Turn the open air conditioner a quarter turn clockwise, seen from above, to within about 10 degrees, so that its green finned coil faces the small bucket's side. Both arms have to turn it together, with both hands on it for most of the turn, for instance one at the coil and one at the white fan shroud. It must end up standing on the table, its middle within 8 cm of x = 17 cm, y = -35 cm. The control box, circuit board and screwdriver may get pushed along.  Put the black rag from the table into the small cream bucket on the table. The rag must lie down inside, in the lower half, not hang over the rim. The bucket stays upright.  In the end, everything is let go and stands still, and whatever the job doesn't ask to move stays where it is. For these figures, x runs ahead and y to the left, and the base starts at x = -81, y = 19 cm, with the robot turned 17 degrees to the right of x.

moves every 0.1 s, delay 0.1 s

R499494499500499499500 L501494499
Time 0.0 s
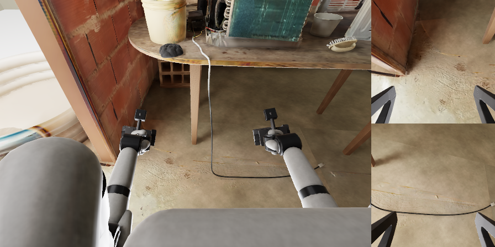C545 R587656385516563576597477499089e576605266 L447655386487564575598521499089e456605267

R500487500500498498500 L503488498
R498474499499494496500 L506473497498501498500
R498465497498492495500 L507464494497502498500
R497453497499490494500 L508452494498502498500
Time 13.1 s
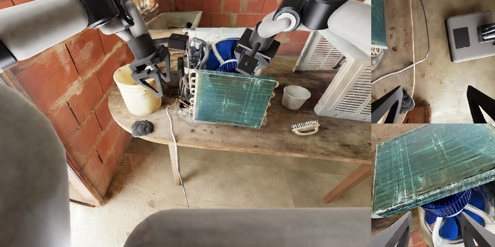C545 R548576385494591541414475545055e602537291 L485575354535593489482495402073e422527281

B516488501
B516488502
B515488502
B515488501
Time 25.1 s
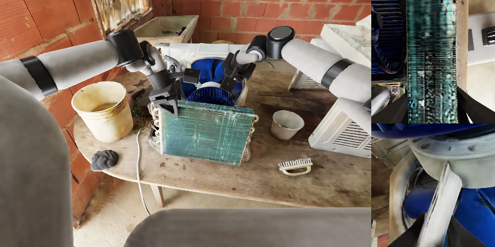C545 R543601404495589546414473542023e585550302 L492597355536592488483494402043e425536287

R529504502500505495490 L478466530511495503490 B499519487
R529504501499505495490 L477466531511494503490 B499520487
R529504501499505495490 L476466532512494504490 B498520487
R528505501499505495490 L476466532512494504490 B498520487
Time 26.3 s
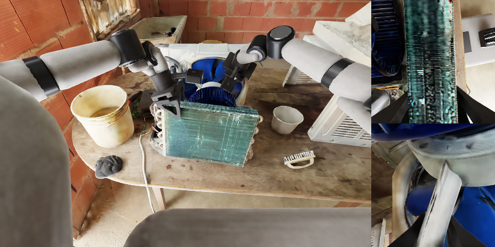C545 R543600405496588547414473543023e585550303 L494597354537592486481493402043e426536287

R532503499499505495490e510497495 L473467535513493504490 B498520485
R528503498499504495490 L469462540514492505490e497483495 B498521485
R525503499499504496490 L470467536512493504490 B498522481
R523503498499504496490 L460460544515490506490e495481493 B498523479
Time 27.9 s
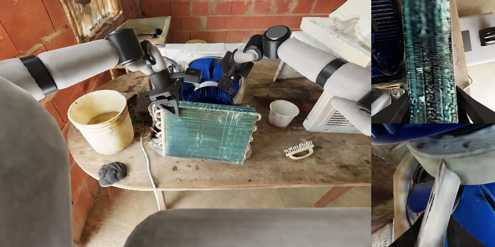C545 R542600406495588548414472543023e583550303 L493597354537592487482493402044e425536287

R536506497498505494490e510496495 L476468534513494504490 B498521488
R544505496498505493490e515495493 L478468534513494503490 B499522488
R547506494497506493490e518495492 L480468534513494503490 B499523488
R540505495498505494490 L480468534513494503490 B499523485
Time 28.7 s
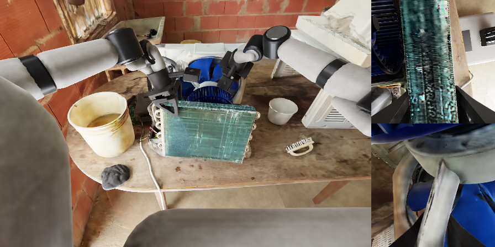C545 R541600406495588548414471543022e583550303 L492596355536592487483493402044e425536287

R541506496498505493490e513496494 L478469533512494503490 B499520487
R537505496497504494490 L480469533513495503490 B499524488
R546506496497505492490e515495493 L481469533513495503490 B499521489
R550506494497506492490e518495491 L483469533513495503490 B499523489
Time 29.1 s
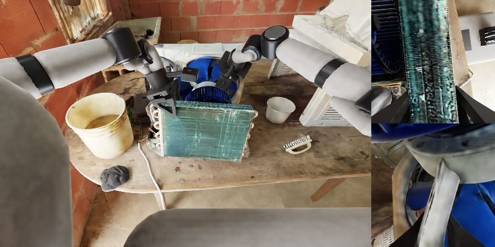C545 R540600407494587548414471542022e583550304 L491596355536592487484492402044e425536286

R542505494497505494490 L483469533513495503490 B499520494
R549506494497506493490e519495491 L482469532513495503490 B499522490
R541505494497505493490 L481469532513495503490 B499522487
R535506497498504493490 L478469533512494503490 B499522484
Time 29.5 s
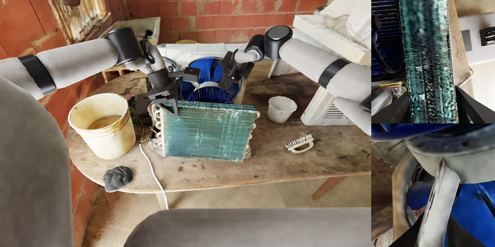C545 R542600406494588548414471543022e584550303 L493596355536592487483493402044e425536287

R533505497498504494490 L477469533512494503490 B499523481
R536506497498505493490e510497495 L476470533512494504490 B499519485
R541506495498505493490e515497493 L477470533512494504490 B500518487
R544507493498505493490e517497492 L478470533512494504490 B500517488
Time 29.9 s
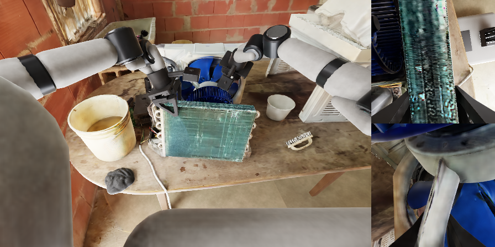C545 R541600407495588548414471543022e583550303 L492596355536592487483493402044e425536287

R538506494498504494490 L479470532512495503490 B500519485
R532506497497504494490 L477470533512494503490 B500521484
R531506497497504494490 L476470533512494504490 B499521484
R537506496497504494490e511496495 L477470533512494504490 B500521483
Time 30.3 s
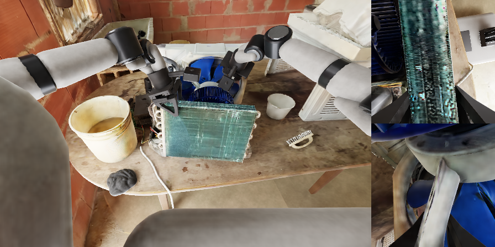C545 R542600406495587548414471543022e584550303 L493596355537592487482493402044e425536287

R533507495497504494490 L476470533513494504490 B500522483
R530506496498504494490 L475470533513494504490 B500522482
R530506497498504494490 L474470534512493504490 B499521483
R537507496498505494490e512497494 L476470534512493504490 B499520483
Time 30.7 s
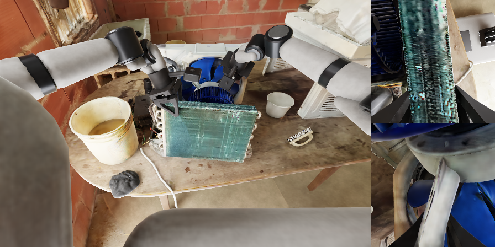C545 R542600406495588548414472543022e584550303 L493596354537592487482493402044e425536287

R534506496498504494490 L477471534513494503490 B499519486
R537507496497505494490e511497495 L473467539514493504490e497486496 B499519484
R531506496498504495490 L474471535512493504490 B499520482
R530506497498504495490 L473471535512493504490 B499521482
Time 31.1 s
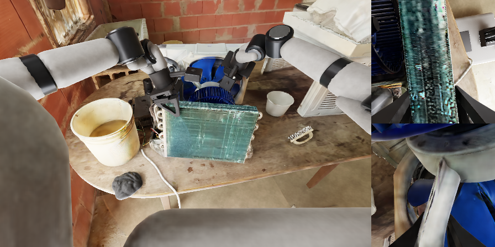C545 R542600406496588548414472543022e585549303 L494596354537592487481493402044e425536287

R535507495497504494490e512498494 L475471534512493504490 B500520482
R534506495497504495490 L476471534512493504490 B500521485
R531506496498504495490 L471467540514492504490e497486496 B499521482
R527506496498504495490 L471471536512492504490 B499522477
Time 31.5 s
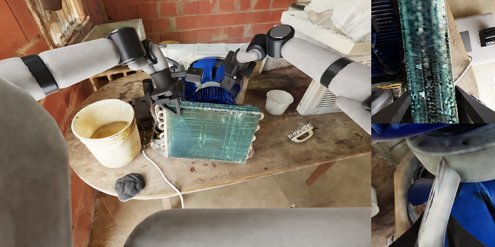C545 R544600406496588548414473543022e585549303 L495596354537592486480493402044e426536287

R525506497498504495490 L470471535512492504490 B499518478
R528507497498504495490e507498496 L470471535512492504490 B499517480
R534508495497505494490e511497495 L473471535512493504490 B500516483
R537507494497505494490e513496494 L476471534512493504490 B500518486
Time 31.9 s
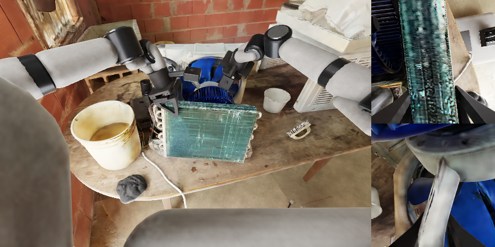C545 R541599407495587548414472542022e584550303 L493596354537592487482493402044e425536286

R544509491496505493490e518496491 L479472533512494504490 B500520485
R546510490496505493490e519496491 L480472532512495503490 B500521485
R538507493497504494490 L476468538514493504490e499487498 B499520486
R531507496498504494490 L474472535512493504490 B499521480
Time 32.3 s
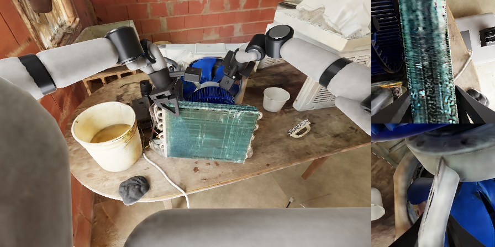C545 R543599406495588548414472543022e584550303 L494596354537592487481493402044e425536287

R530507496498504494490 L473472536512493504490 B498518483
R536508495497504493490e511497495 L474472536512493504490 B498519483
R542508492497505493490e516497492 L477472534512494504490 B499518485
R536507493497504494490 L474468538514493504490e498486497 B500519486
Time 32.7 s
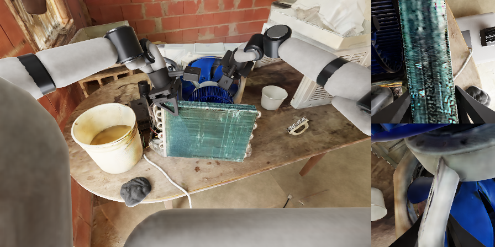C545 R542599407495587548414471543022e584550303 L493596355537592487482493402044e426536287

R529507496497504495490 L474472534512493504490 B499521479
R528507496498504495490 L473472534512493504490 B499520478
R528507496498504495490 L473472534512493504490 B499520482
R530507497497504494490 L475472534512493504490 B499523483
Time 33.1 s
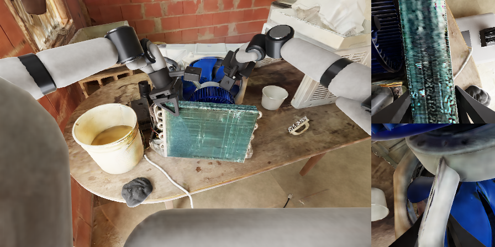C545 R542599406495587548414471543022e585550303 L493596355537592487482493402044e425536286

R538508494497505493490e512496494 L478472534512494504490 B499523483
R544508492497505493490e516496492 L480472533512494503490 B500524483
R537508493497504494490 L479472532512494503490 B500521483
R539508494497504494490e513497494 L478472532512494503490 B500519483
